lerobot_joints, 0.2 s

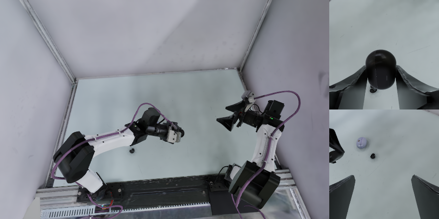R joints -34 60 49 -45 -79 -48, 252 -284 240, 65 74 -16, 73 -67 -13, 85. L joints -51 91 52 7 36 52, 217 -80 147, -2 -91 -42, -84 24 -49, 40. Camera -186 2 956, 56 -3 -83, -7 -100 -2
{"right_j1.pos": -34.3, "right_j2.pos": 60.0, "right_j3.pos": 49.0, "right_j4.pos": -45.4, "right_j5.pos": -78.9, "right_j6.pos": -48.4, "right_grip.pos": 100, "left_j1.pos": -50.6, "left_j2.pos": 91.2, "left_j3.pos": 52.3, "left_j4.pos": 6.7, "left_j5.pos": 36.3, "left_j6.pos": 52.4, "left_grip.pos": 47}

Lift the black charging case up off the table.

{"right_j1.pos": -24.5, "right_j2.pos": 63.6, "right_j3.pos": 53.2, "right_j4.pos": -57.6, "right_j5.pos": -80.7, "right_j6.pos": -63.1, "right_grip.pos": 100, "left_j1.pos": -47.3, "left_j2.pos": 84.3, "left_j3.pos": 44.7, "left_j4.pos": 19.2, "left_j5.pos": 44.5, "left_j6.pos": 62.5, "left_grip.pos": 0}
